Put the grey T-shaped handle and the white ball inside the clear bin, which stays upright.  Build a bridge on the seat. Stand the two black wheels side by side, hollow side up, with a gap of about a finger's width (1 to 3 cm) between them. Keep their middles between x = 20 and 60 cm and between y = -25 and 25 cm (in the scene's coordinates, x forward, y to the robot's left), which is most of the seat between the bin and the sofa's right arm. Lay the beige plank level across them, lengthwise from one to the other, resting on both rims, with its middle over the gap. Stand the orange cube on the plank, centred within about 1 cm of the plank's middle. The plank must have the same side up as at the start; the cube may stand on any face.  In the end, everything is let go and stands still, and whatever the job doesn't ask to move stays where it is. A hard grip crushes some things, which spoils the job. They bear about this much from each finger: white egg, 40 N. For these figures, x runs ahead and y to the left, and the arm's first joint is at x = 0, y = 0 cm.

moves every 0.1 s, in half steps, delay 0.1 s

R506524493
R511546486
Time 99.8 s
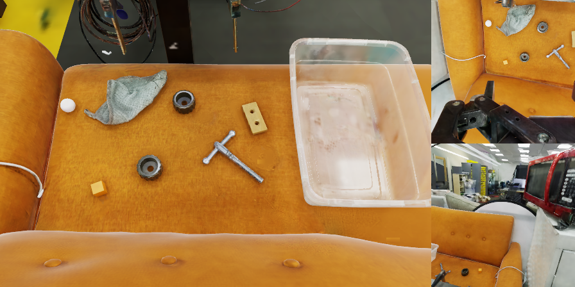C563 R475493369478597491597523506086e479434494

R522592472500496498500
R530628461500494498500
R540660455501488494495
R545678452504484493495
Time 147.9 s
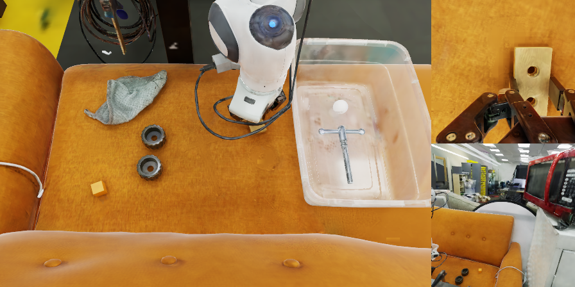C563 R526669352504599516596491527039e501500363

R503496505502500498461
R503496505502500498461
R503496505
R503498505
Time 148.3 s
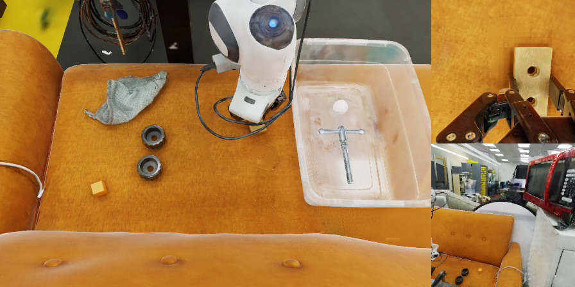C563 R526669352504599516596491527039e501500363

R501498504
R499498504
R489476504
R478454506
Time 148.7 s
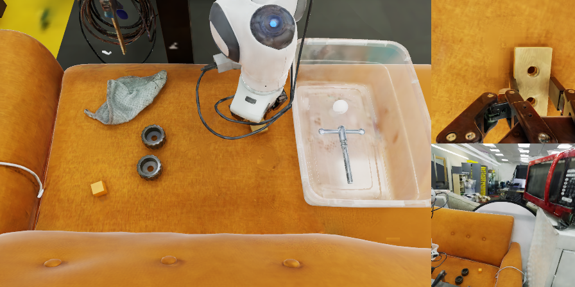C563 R527669352505599516596491526039e501499363

R438428491500502502490
R401404474500506502490
R359398449499512504490
R328400432499520506490
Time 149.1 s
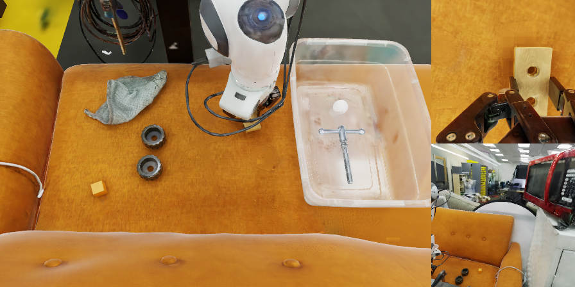C563 R520663350505598517597491522039e496494361

R310418430500524508490
R309434438502526509490
R314456443502526509490
R320474442504526509490
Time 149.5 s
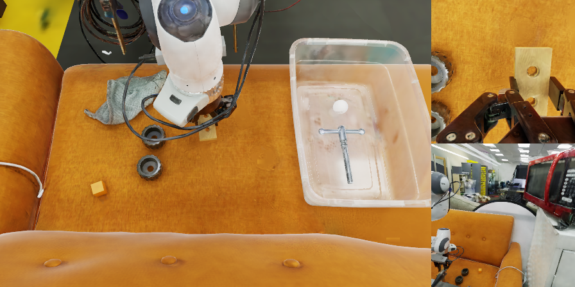C563 R492653338505599514600494507039e478484360

R339506447503520507490
R354532443503514507490
R403554456501506504490
R443572468
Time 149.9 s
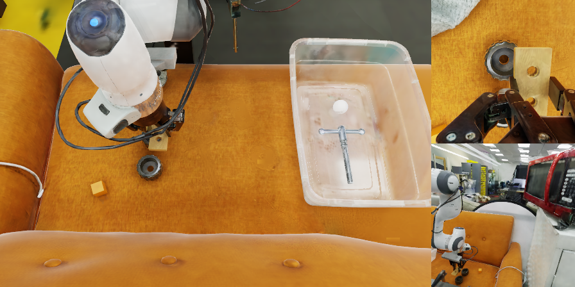C563 R467652331504599515600497494039e463483360

R479570481
R497560487502494502490
R500540488502494502490
R499524485502494502490
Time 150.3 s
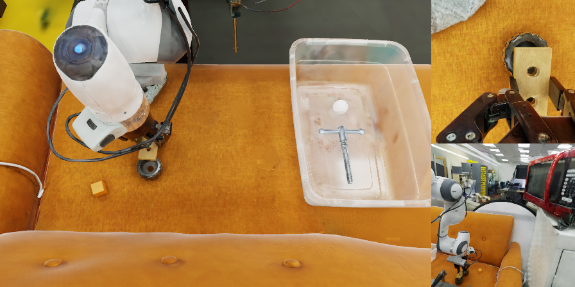C563 R462660330504599515600497493039e459491360

R499512485502494502490
R499506485502494502490
R500504488502494502490
R502504490502494502490
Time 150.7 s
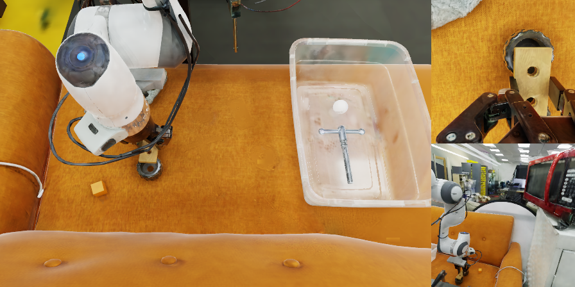C563 R462662329504599515600497493039e460493360

R501504494
R499504496
R496504499
R494502501
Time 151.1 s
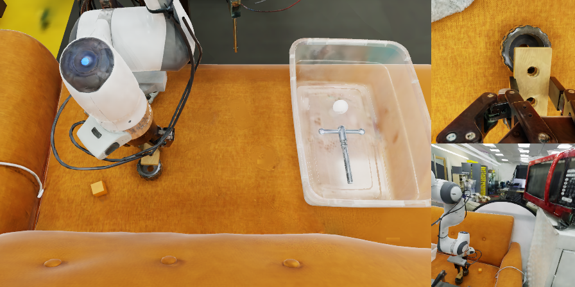C563 R463662328503599516600498495039e461493360

R493502503
R496500501
hold
hold
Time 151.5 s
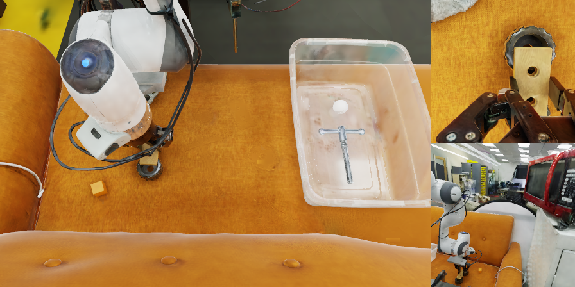C563 R462662328502599516600498495039e461494360

hold
hold
R500498500498500500533
R500498500498500500533
R500498500498500500533
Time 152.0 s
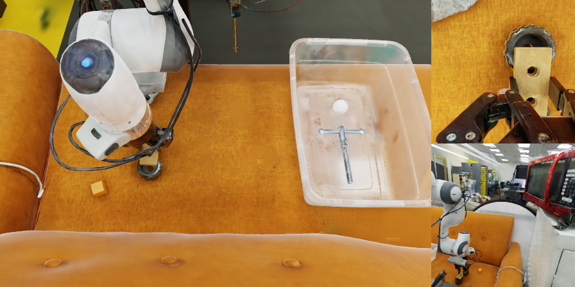C563 R462662328502599516600498496043e461494360

R500498500498500500525
R500498500498500500515
R500498500498500500506
hold
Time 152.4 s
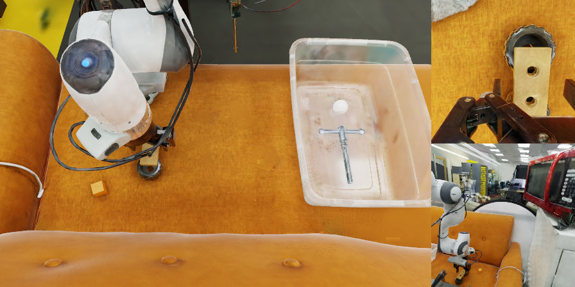C563 R462662328502599516600498496072e461494360

hold
hold
hold
R501498504
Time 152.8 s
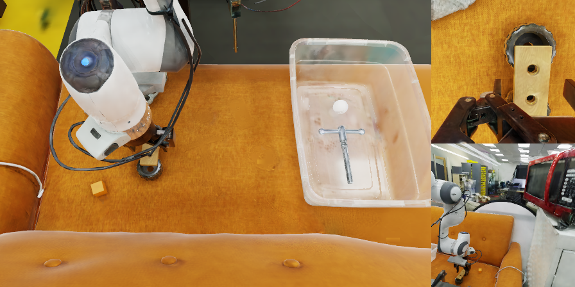C563 R462662328502599515600498496072e461494360

hold
hold
R499476504
R501456506
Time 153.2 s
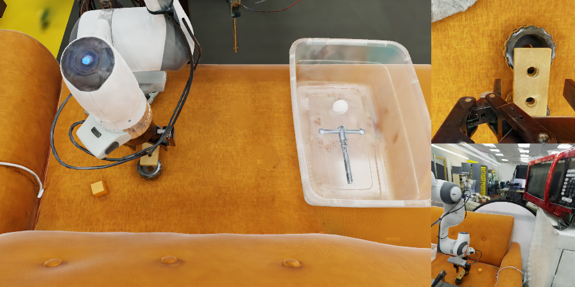C563 R462663328502599515600498496072e461493360

R490438500
R480426490
R449436461498484500495
R423452439496468499495
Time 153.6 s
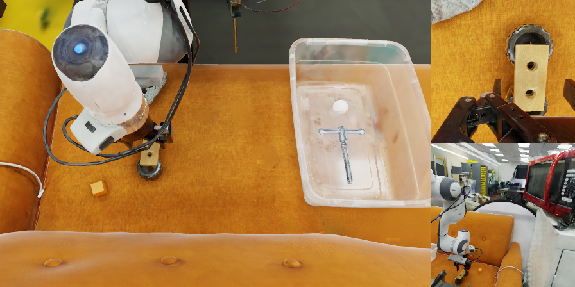C563 R461657327502599514600499497071e460489360

R393478423495448497486
R375500411493434496490
R377520411495442497489
R393534415495454495500
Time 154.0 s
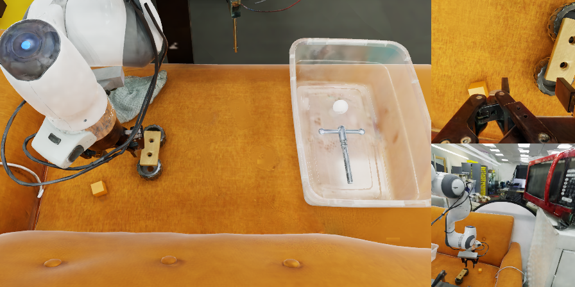C563 R446651316499600509598499521056e453486362

R423542429499472496500
R449542442501484496500
R474536460502492498500
R489528473
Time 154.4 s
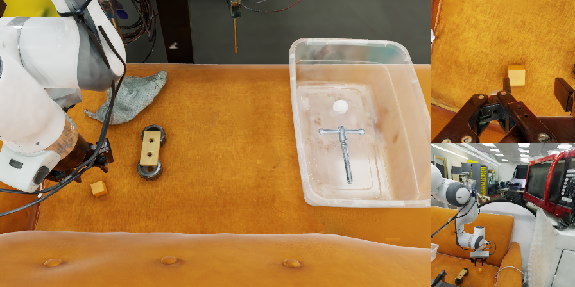C563 R434654307500600507593498535053e445492365

R495520483
R496514489
R493510493
R493508493
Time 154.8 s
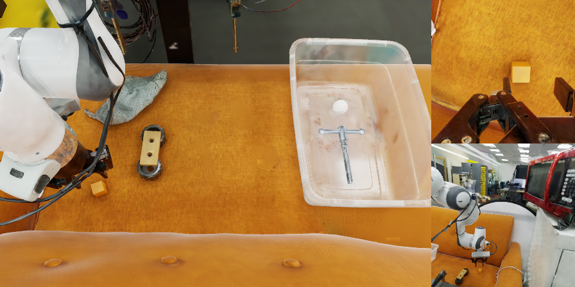C563 R434656306500600507593498537053e445496365

R495506495
R496504497
hold
hold
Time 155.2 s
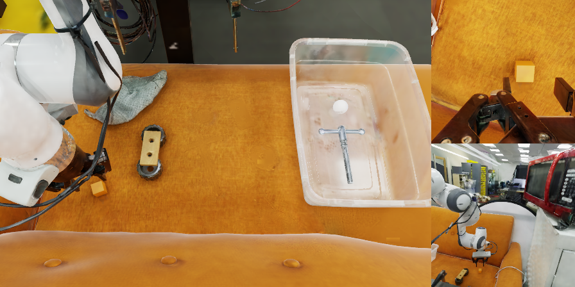C563 R433657305500600508593497538053e444498365

hold
R502496500
R502496502
hold
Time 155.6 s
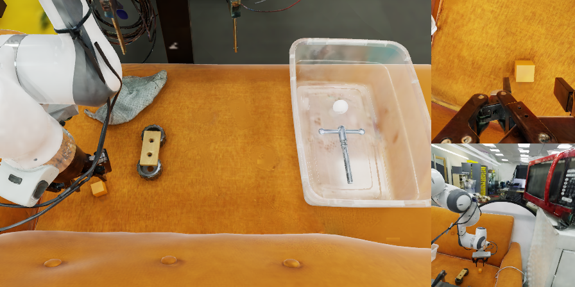C563 R433657304500600508593497537053e444498365

hold
hold
hold
hold
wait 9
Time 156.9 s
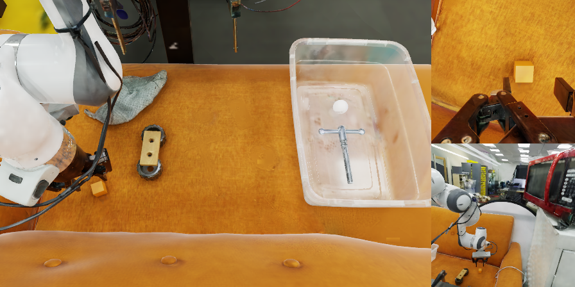C563 R433657305500600508593497537053e444498365

hold
hold
hold
hold
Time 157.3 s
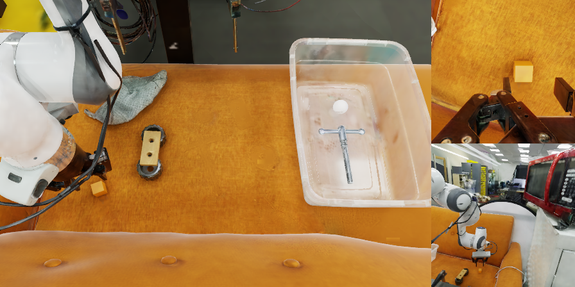C563 R433656305500600508593497537053e444498365

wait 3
R499522496
R499544496
R499566496
R499586496
R497586493
R496580489
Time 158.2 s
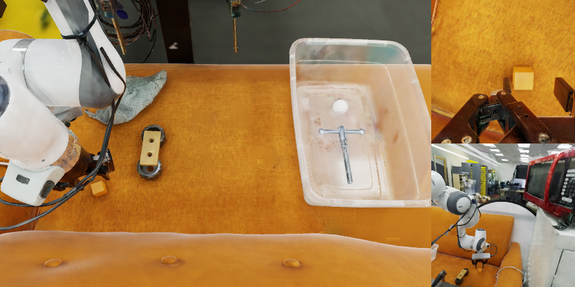C563 R433661307500600509593497537053e444501365

R494562489
R494548489
R494534489
R495526487
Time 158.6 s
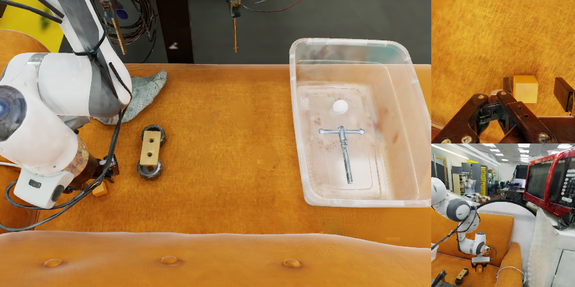C563 R433668307500600509593497536053e445508366

R497522487
R496520489
R498520489
R498520491
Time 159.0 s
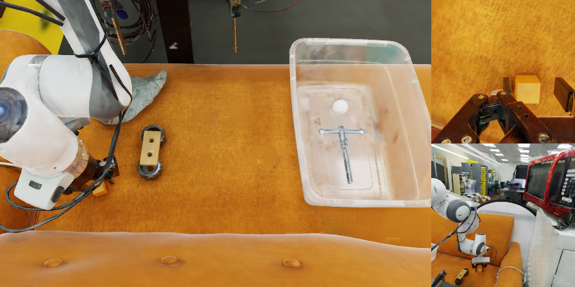C563 R433669307499600509593497536053e445509366

R498518491496498499460
R499514494498498498460
R499508496498500498460
R501502496498500498460
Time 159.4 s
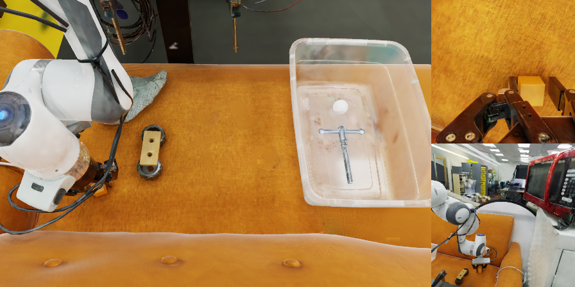C563 R433671306499600508593498537035e445512367

R503498496498500498469
R504498501500500498474
R504498501500502498474
R504498501500502498474
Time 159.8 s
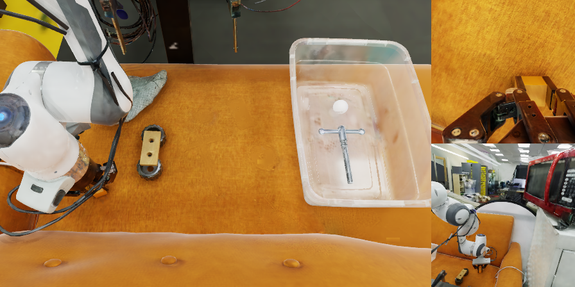C563 R432671306499600507593498537026e445513367

R504496501
R502496502
R502498502
R500498502
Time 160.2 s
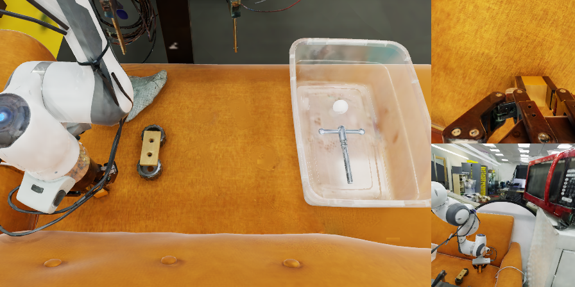C563 R433671305500600507593497537026e445512367

R502470509
R505444515
R533408537
R561378560500500502490
R602376588
R630384613501502504490
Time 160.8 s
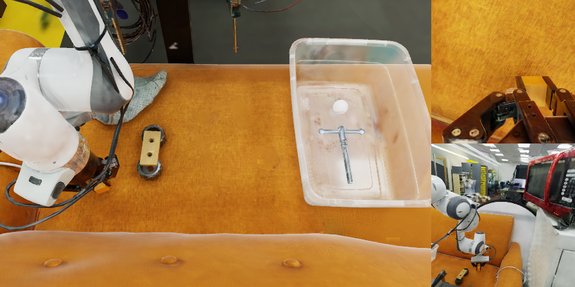C563 R437664307501600506593497537026e446504365

R635418628501500506490
R628450633500500508490
R588484606500502508490
R550510576501502506490
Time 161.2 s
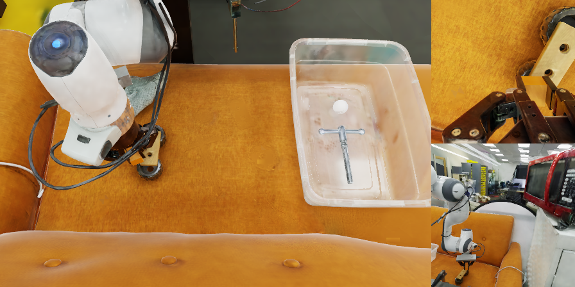C563 R460656324501600506592497538026e457490361

R514514540499504506490
R493514515497504505490
R485508503495504503490
R488504500495504503490
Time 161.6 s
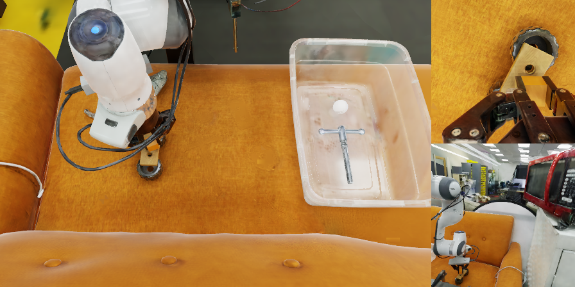C563 R463658329500600507592497538026e462489360

R493502496495504503490
R495500495
R495500495
R495500495
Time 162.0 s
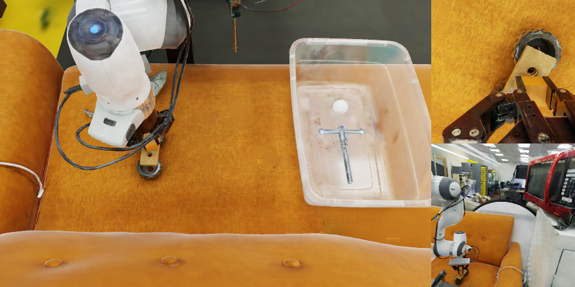C563 R463659329500600507593497538026e462490360

R496500497
hold
hold
hold
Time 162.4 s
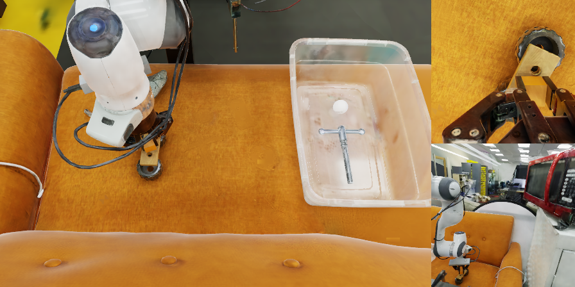C563 R462659328499600505593499536026e463490360

hold
hold
hold
hold
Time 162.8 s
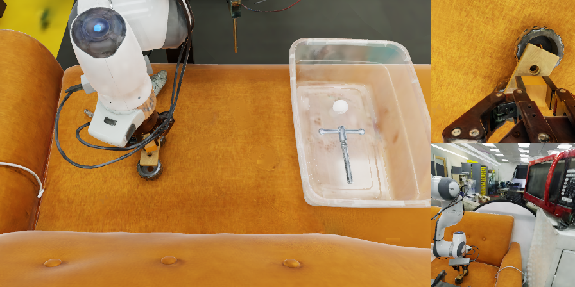C563 R462659328498600505593500536026e464490360

hold
hold
hold
R500498502500500500533
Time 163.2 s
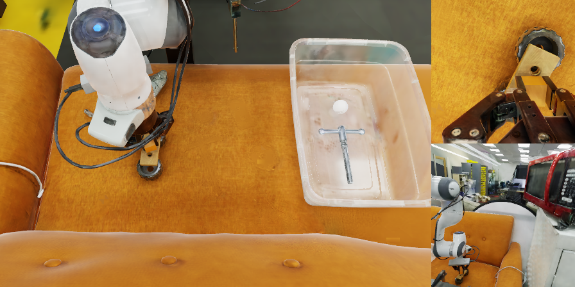C563 R462659328498600505593500537026e464490360

R500498502500500500533
R500498502500500500533
R500498502500500500525
R500498500500500500515
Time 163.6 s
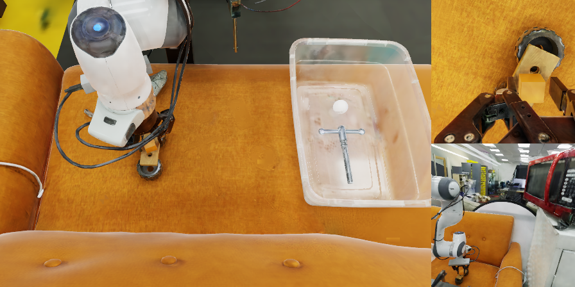C563 R462659328498600505593500537048e464490360

R500498500502500500505
hold
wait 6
R499474504
R501450506
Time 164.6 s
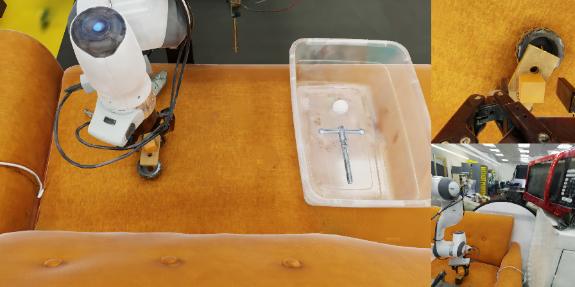C563 R462659328498600505593500537058e464489360

R501414504
R503384505
R504384503
R504396501
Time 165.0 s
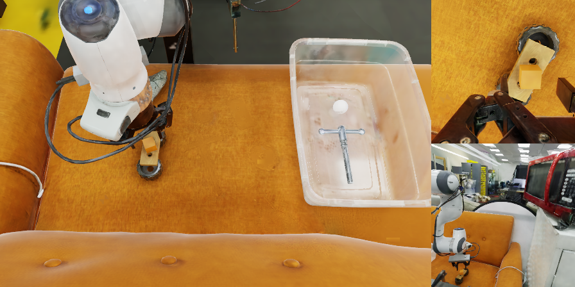C563 R462649327498600505593500537058e464482361

R507430507
R506462511
R505486513
R506498511
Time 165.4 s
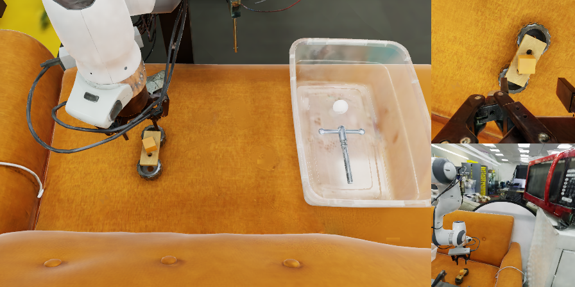C563 R462639326497600506593501537058e464471363

R504502509
R505500505
R504500501
hold
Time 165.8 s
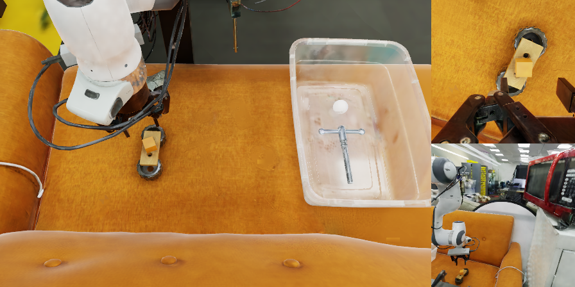C563 R462639327498600506593500536058e464471363

hold
hold
hold
hold
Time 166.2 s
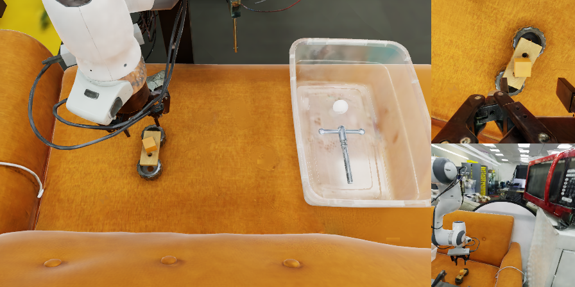C563 R462639327498600506593499536058e463471363

hold
hold
hold
hold
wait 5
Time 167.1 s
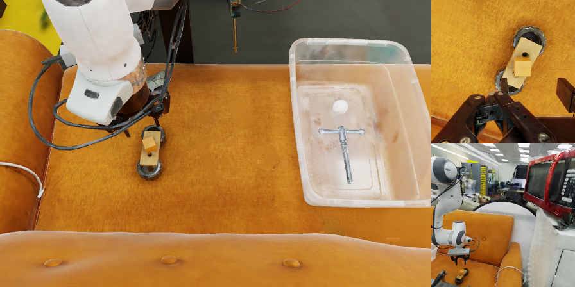C563 R462639327498600506593499537058e463471363

hold
hold
hold
hold
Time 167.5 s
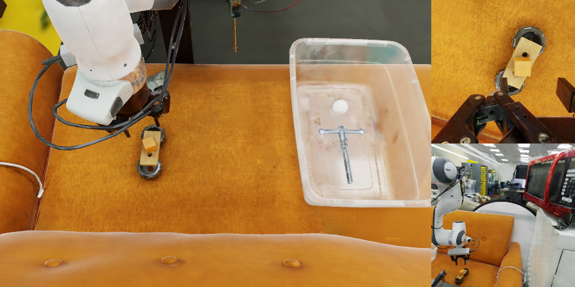C563 R462639327498600506593499537058e463471363

done
